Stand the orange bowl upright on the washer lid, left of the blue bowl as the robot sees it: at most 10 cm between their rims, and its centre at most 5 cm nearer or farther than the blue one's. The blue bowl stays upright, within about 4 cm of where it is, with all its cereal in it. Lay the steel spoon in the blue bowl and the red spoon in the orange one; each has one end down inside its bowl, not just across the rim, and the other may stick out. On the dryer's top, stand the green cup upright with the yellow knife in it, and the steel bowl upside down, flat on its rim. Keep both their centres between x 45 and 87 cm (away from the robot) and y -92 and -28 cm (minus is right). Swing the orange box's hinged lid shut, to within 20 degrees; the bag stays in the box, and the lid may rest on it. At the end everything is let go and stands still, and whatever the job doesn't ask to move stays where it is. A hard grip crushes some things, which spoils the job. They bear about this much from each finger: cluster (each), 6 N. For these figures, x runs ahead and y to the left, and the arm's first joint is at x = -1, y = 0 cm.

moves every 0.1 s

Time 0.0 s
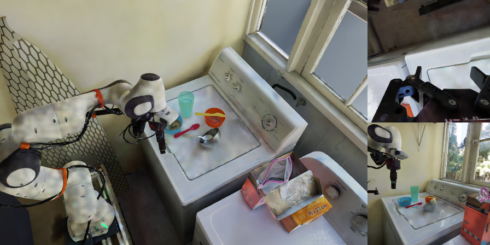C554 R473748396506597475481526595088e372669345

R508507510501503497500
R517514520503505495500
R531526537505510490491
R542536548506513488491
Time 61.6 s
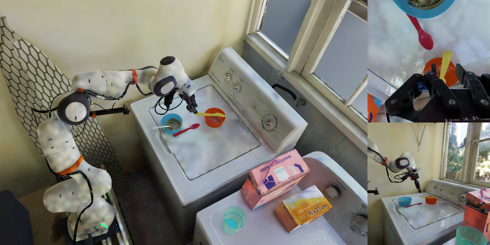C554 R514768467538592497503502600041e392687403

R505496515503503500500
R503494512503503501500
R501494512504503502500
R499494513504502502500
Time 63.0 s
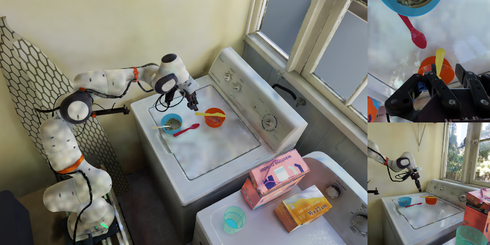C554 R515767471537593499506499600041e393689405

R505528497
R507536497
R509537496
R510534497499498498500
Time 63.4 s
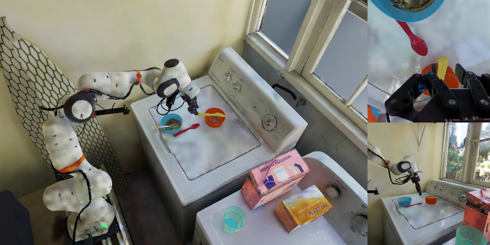C554 R516777470535594497509499600041e395692408

R510530499500497497500
R508520500500496497500
R506510501501496497500
R503503501501496498500
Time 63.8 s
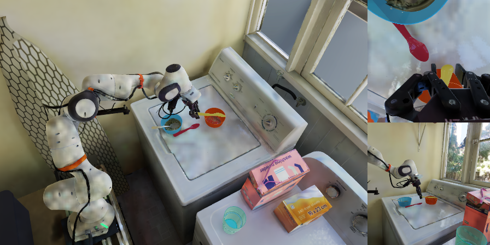C554 R518783469536593496509501600041e396695410

R502499501501496498500
R502498501501496498500
R502498501501496498500
R500499500501497499460
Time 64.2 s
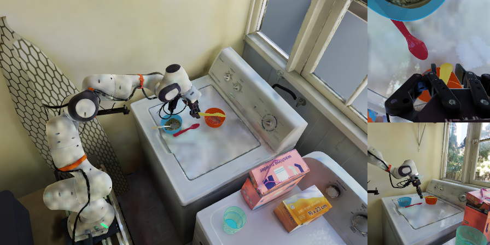C554 R519783470537593497507500600040e396695411

R499500500501498500460
R497500500501499500462
R497500500501499500471
R496499500501500501479
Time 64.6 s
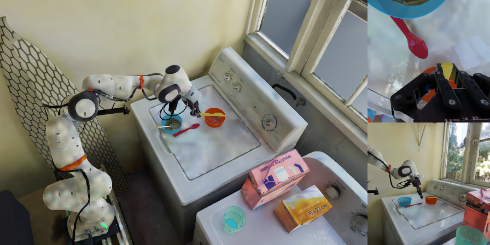C554 R519783470538592498506500600021e396695410

R496499500501500501479
R497499500500500501479
R498499500
hold
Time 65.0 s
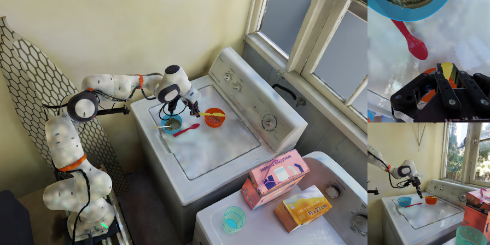C554 R518783470538593499506499600021e396694410

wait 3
R500488498
R500476497500501501490
R503464486503504502490
R505455476505506503490
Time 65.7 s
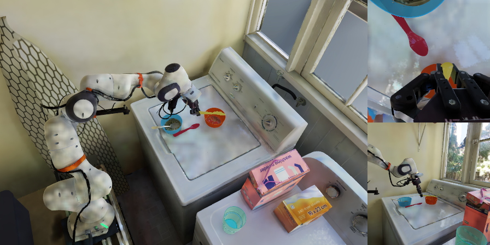C554 R519777469537593500507497600021e395692407

R508451456510511506490
R509452440514515508490
R508455428518518511490
R506458425521520513490
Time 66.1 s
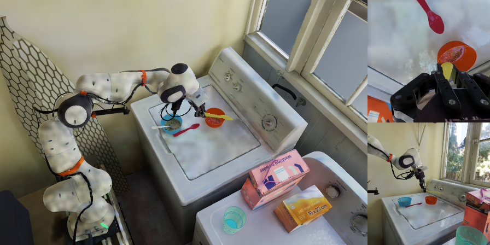C554 R525762452534594507521486597021e396682397

R504462425522521515490
R503464428523522516490
R504465429522522517490
R505466430522523517490
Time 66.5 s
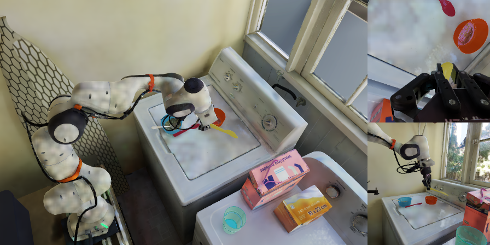C554 R529750427524595521542471586021e400673380

R507465430521523518490
R509464430520524518490
R511463430518524518490
R513459430518524518490
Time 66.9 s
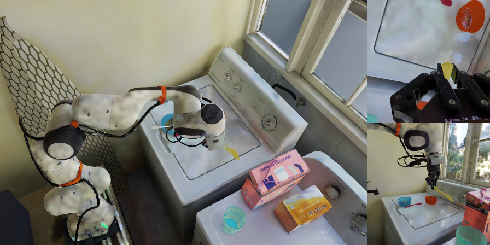C554 R532743403513592536565465567021e405669366

R514457429517523520490
R516456427517523521490
R517458424517523522490
R518461420516522523490
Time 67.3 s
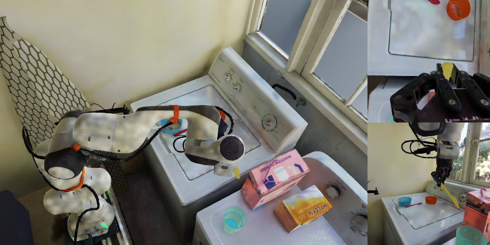C554 R537733381505587550583469545021e413669350

R518464417515522525490
R519466416515521526490
R519469420513520526490
R519472425512518525490
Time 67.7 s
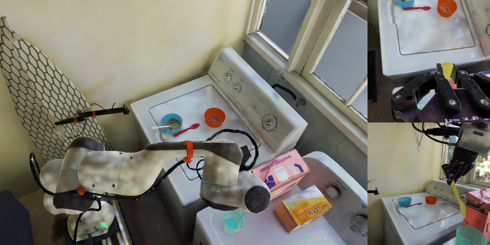C554 R541726356497578563596483524021e424675329

R516477440509515521490
R514481452506512518490
R509485471502509512490
R505487484498506508490
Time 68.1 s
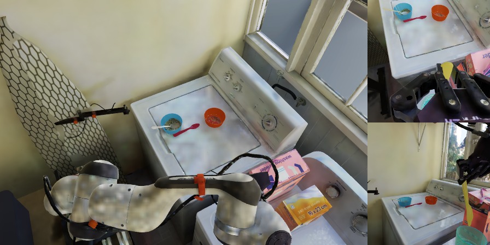C554 R545723343493569572599495514021e433684316

R501488492496504506490
R498489494494503505490
R497491493494503504490
R497492492494503504490
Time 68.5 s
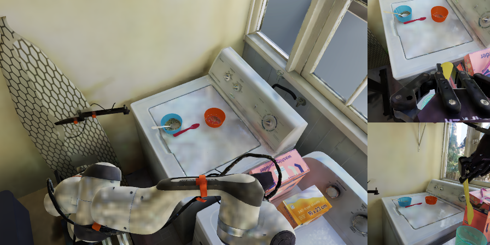C554 R546722343492570571599498513021e435686315

R497494492495503503490
R497496494497502502490
R498499497
R498501499
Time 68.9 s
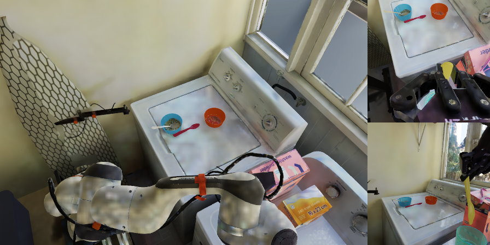C554 R546720342492571570599500511021e436686316

R498501500
R498501501
R498501501
R499501501
R499502501
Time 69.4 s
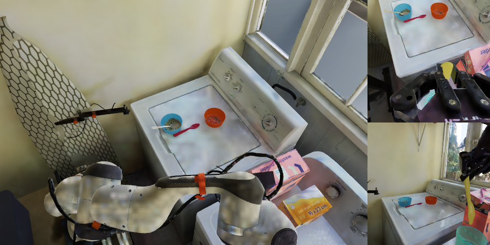C554 R546720342492572569599500511021e436686316

R499502501
R499502501
R499502500
hold
hold
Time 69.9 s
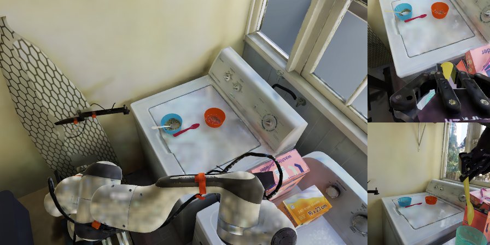C554 R545721342492572569599501511021e435685316

hold
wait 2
R501513498502500499490
R501527495505500499490
R503544492507500499490
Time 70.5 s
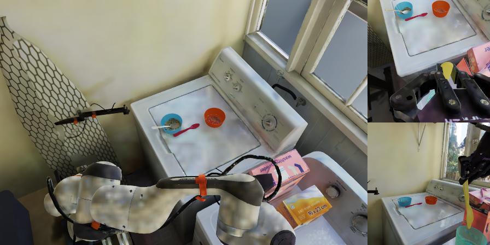C554 R545725340491572569599502511021e435686315

R504554491509500499490
R505555493510500499490
R507552496510500499490
R508548498509501498490
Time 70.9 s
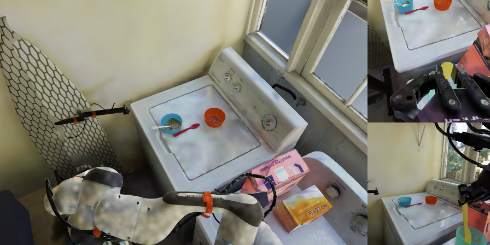C554 R544742336490568573599503511021e435687312

R509546499507501498490
R509540500506501497490
R509536501506500498490
R509522504505500498490
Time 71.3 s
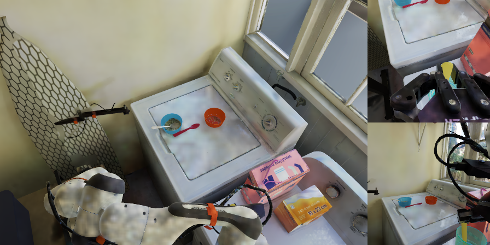C554 R544755334490565575599502511021e436690309

R509511505504500498490
R510503507503500497490
R510499507503500497490
R509498508503500497519
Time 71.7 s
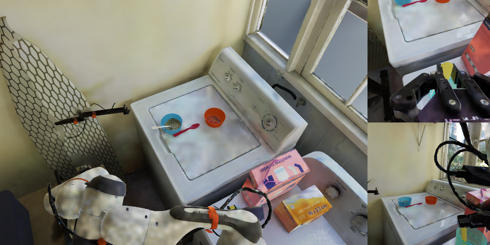C554 R544757333490564576599502511021e436691308

R509498508503500497519
R508498507503500498519
R506499506502500499512
R504500504
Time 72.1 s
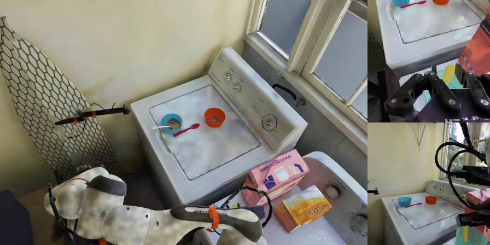C554 R545757335491564577599500511040e437691308

R503500502
R502499500
R501498499
R501498499
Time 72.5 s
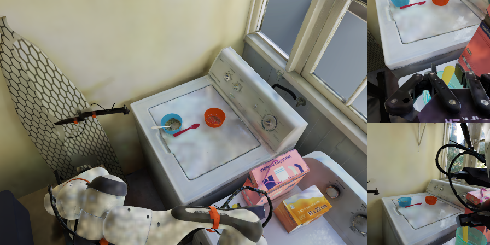C554 R546757335492563577599500511040e437691308

R501498499
R501498499
hold
hold
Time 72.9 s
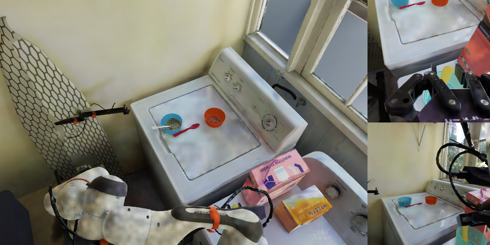C554 R547757335492563577599499511040e437692308

hold
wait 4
R499489492
R500478483
R499467490498497497500
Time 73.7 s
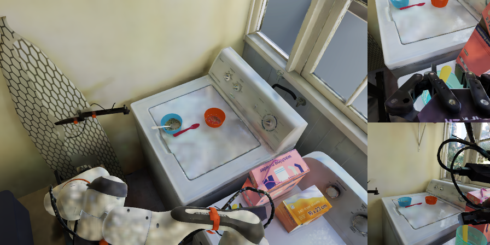C554 R547753334493563578599498511040e437692308

R498461499495495494500
R495466530491490487500
R491472556488486482500
R487483576484483478500
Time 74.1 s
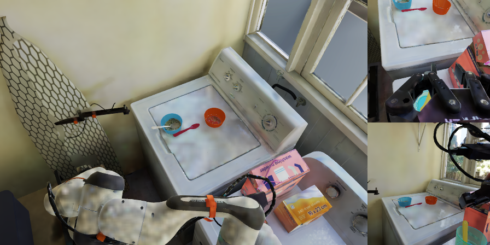C554 R548742342494566575597486521040e435688313

R484494585481483476500
R481506587479482475500
R480514583479482475500
R480520578478481475500
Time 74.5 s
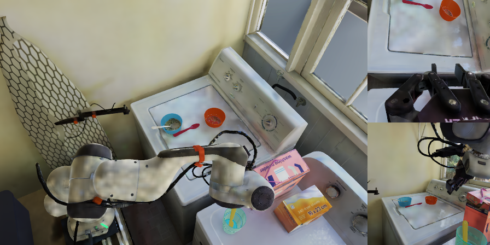C554 R546739372497577563585468543040e429677329

R482523575479481475500
R483526573479481476500
R485528572479480477500
R486530570478479478500
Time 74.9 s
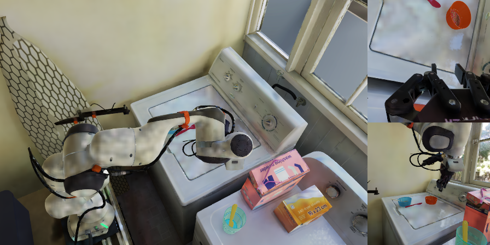C554 R542744399504587550566460564040e423672343

R489532569477478478500
R491535568477477480500
R494537569478477481500
R496540571480478483500
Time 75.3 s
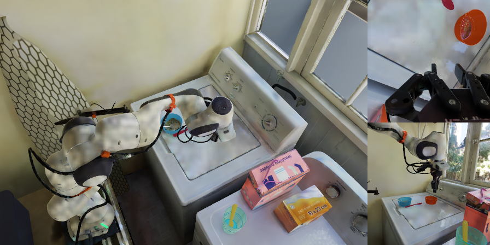C554 R538753422511594531540467586040e425672349

R499544574482478485500
R501545569484480487500
R504544566486481489500
R508535553489485491500
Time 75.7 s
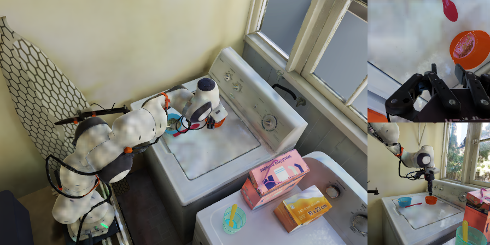C554 R534766443518597517517480597040e435678354

R510528543491488492500
R512516525495493494500
R511507511497497496500
R510500502498499497500
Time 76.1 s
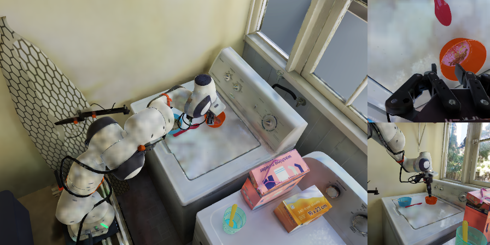C554 R535772452520597515508483598040e442683358

R509498498498500497500
R507498497497499497500
R505499498497499497500
R503500498498499498500
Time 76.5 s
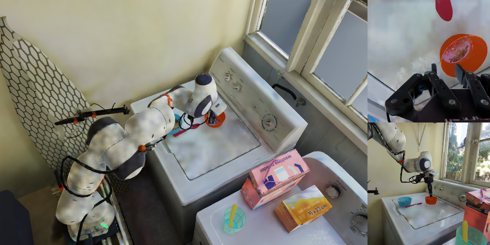C554 R537771452522597514508484598040e442683358

hold
hold
hold
hold
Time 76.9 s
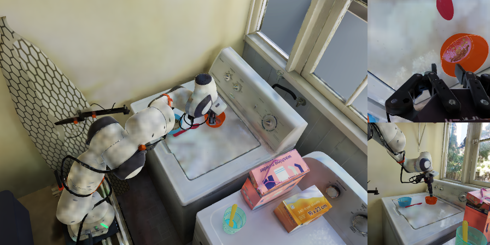C554 R537772452522597513507485599040e442683359

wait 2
R502512502
R505525504499501500500
R506533506
R507537509
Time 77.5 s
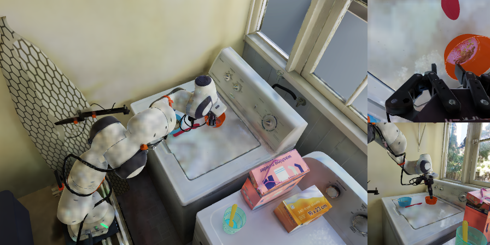C554 R538777451522597510508488599040e444685360

R509535511
R510533511503500500500
R508522510503500500500
R506513509503500500500
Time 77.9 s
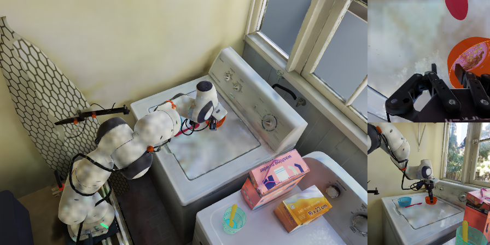C554 R539786452522597510508488599040e448688361

R504506509503500500500
R504502508503500500500
R503502507503500500460
R502502506503500500460
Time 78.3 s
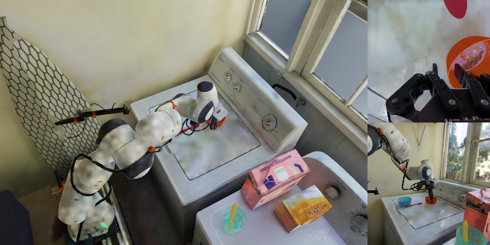C554 R540786453522597511508488599033e448689361

R502503506502500500463
R501503504502500500472
R500502503501500500481
R500500501501501500491
